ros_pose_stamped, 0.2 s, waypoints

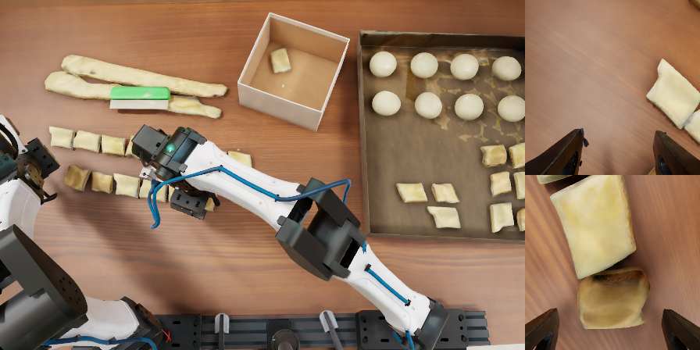R 268 150 38, 0 0 -100, 92 -38 0, 67. L 336 490 81, 50 36 -78, 58 -81 0, 45. Camera 38 27 919, 29 0 -96, -2 -100 -1
right_pose: {position: {x: 0.2677, y: 0.1496, z: 0.0383}, orientation: {x: 0.831, y: 0.556, z: -0.002, w: 0.001}}
right_gripper: {position: 0.0672}
left_pose: {position: {x: 0.3365, y: 0.4904, z: 0.0813}, orientation: {x: -0.899, y: -0.289, z: -0.313, w: 0.100}}
left_gripper: {position: 0.0446}

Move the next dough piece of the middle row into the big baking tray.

right_pose: {position: {x: 0.2630, y: 0.1419, z: 0.0134}, orientation: {x: 0.838, y: 0.546, z: -0.016, w: 0.006}}
right_gripper: {position: 0.0679}
left_pose: {position: {x: 0.3365, y: 0.4904, z: 0.0813}, orientation: {x: -0.900, y: -0.289, z: -0.312, w: 0.099}}
left_gripper: {position: 0.0452}
